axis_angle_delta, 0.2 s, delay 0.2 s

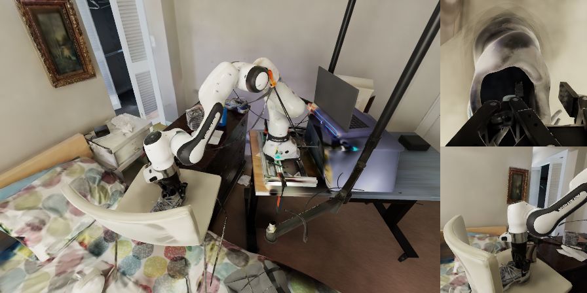R 512 431 120, -13 -5 -99, -96 25 11, 42. Camera 285 1052 902, 4 -79 -62, -100 -5 0

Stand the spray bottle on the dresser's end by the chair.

position: 0.0 0.0 0.5; rotation: 0.94 0.15 0.31 0.3; gripper: 4.2
